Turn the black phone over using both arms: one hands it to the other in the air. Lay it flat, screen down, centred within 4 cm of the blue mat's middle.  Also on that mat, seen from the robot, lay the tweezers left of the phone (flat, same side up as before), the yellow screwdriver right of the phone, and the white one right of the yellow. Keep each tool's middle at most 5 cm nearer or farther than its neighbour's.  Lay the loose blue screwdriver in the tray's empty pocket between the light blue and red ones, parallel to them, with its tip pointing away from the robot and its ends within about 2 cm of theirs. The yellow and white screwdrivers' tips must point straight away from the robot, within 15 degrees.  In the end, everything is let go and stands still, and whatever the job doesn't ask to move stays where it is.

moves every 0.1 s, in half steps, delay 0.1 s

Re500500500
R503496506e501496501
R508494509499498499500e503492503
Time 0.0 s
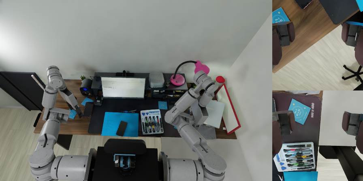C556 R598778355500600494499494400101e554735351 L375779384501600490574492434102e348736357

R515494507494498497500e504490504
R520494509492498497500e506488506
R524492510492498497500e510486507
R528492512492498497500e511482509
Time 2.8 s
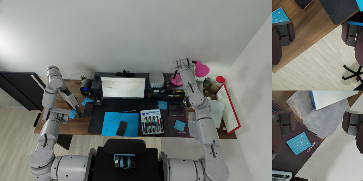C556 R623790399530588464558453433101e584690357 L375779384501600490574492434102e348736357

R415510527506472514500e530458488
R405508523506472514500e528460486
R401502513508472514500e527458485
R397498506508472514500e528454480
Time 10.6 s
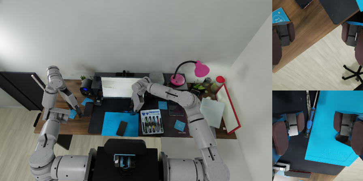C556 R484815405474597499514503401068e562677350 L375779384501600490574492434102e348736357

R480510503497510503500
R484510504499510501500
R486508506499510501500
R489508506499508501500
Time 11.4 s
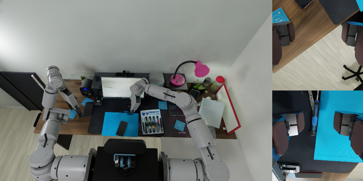C556 R479818407472596501501501400068e560681351 L375779384501600490574492434102e348736357

R491504503e507510507
R491504503499504501500
R493504501500506500500
R496504501
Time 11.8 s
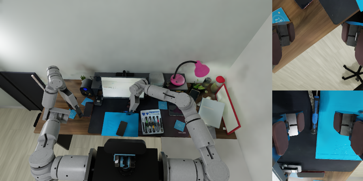C556 R477819408471596501497500400068e560683352 L375779384501600490574492434102e348736357

R496504501500502500500
R496502501
R497502503499504501500
R497502503
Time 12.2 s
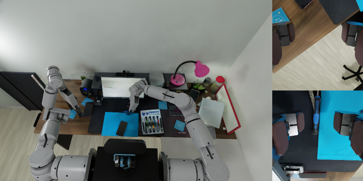C556 R477820408471596502495500400068e559683352 L375779384501600490574492434102e348736357

R497502503
R496502501500502500500
R496502501
R496502501500502500500e507504504
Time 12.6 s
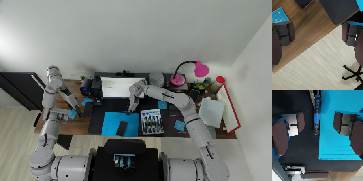C556 R476820408471596502493500400068e558684352 L375779384501600490574492434102e348736357

R496502501500504500500e510504504
R496502499
R496502501500502500500
R496502501500504500500
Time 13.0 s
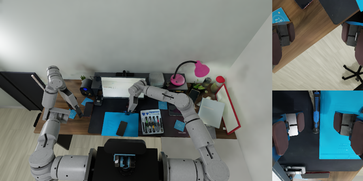C556 R475821408471596502491499400068e559685352 L375779384501600490574492434102e348736357

hold
hold
hold
hold
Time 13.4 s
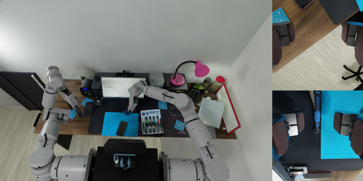C556 R475821409471596503489499401068e559685352 L375779384501600490574492434102e348736357

hold
R499502501500500503464
R496502501500500503464
R494504497
R497504503
R497504503
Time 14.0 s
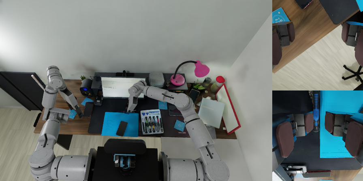C556 R473821408470595502489499401031e559686352 L375779384501600490574492434102e348736357

R496502501
R496502501
R497502500
R497504500
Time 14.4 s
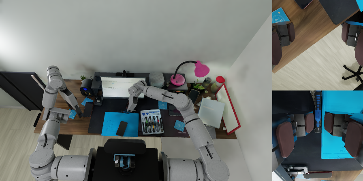C556 R474822409470595503489499401031e558686352 L375779384501600490574492434102e348736357

R497504503
R496504501
R496504501
R496504501
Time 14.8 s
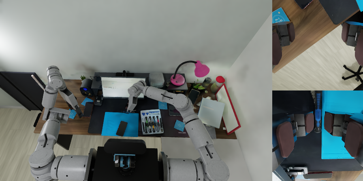C556 R473823409470595503489499401031e557687352 L375779384501600490574492434102e348736357

R497502503
R496502501
R497504500
R497504500
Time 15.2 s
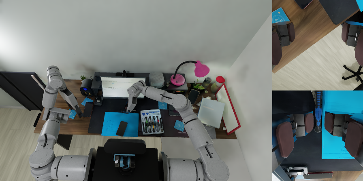C556 R472823409470595503489499401032e556688352 L375779384501600490574492434102e348736357

R496502501
R496502501
R497504503
R497504503
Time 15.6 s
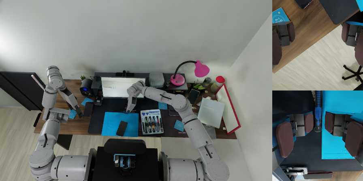C556 R471824410470595503489499401032e556689352 L375779384501600490574492434102e348736357

R496504501
R496504501499502501500
R496502501
R499504501
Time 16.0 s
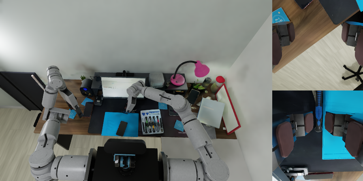C556 R471825410470595502488499401032e555690352 L375779384501600490574492434102e348736357

R499504501
R499504501
R496504501
R497504500
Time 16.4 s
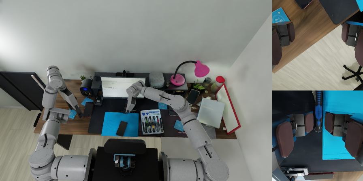C556 R470825410469595502488498401031e555691352 L375779384501600490574492434102e348736357

R499506501
R499504501
R499504501
R499504501
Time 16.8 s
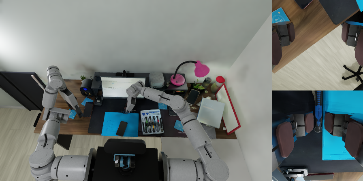C556 R470826410469595502488498401031e554692352 L375779384501600490574492434102e348736357

R501506501
R500506500
R500504500
R501504501
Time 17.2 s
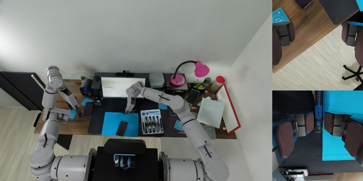C556 R469827410469595502488498401031e554692352 L375779384501600490574492434102e348736357

R500504503
R500506500
R501504501
R500504503
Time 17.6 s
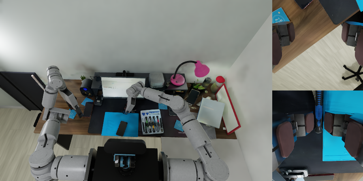C556 R469828410469595502488498401031e554693352 L375779384501600490574492434102e348736357

R499506501
R501504501
R501504501e511500503
hold
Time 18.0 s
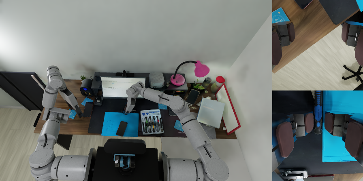C556 R469829410469595502488499401032e554693353 L375779384501600490574492434102e348736357

R499502499
R500502500
R500504500
hold
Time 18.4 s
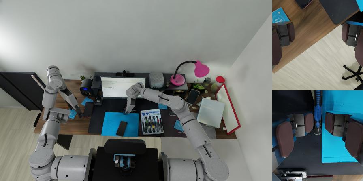C556 R469829409469595502489499401032e554694353 L375779384501600490574492434102e348736357

R501502501
R500500500
hold
hold
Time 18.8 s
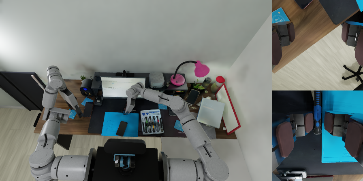C556 R469829409469595502489499401032e554694353 L375779384501600490574492434102e348736357

hold
R501500501500500500486
R500500500500500500486
hold
hold
